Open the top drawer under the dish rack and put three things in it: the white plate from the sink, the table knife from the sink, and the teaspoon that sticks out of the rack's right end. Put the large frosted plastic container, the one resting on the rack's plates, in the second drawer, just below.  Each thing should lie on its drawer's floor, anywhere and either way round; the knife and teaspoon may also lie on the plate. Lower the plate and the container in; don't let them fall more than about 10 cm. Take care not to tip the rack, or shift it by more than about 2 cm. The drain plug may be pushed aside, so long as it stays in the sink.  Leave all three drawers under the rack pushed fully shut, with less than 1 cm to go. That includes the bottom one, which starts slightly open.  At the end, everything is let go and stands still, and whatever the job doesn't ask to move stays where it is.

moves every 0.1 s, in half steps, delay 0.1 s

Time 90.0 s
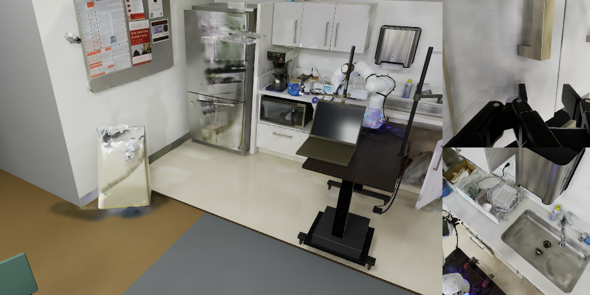C527 R768834999539565565466576444043e801696999

R504522527
R502524522
R501522520
R499522519
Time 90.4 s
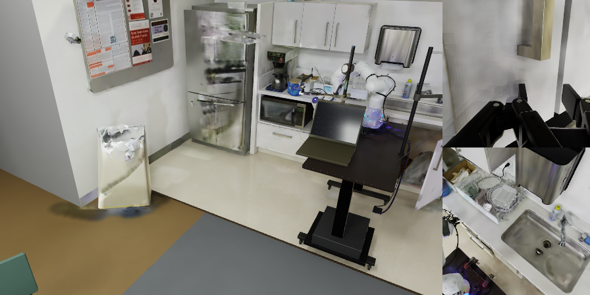C527 R769834999539565565466576444043e802697999

R500520517
R500516515
R499508513
R497500507
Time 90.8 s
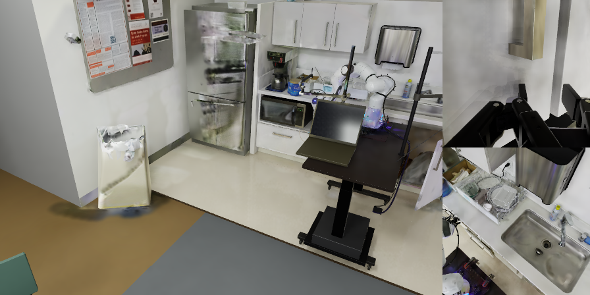C527 R769837999539565565466576444043e802700999

R500494506
R500490504
R503490503
R503490503
R503490503
R503490503
R503490503
R503490503
R503490503
R497504480501500498488
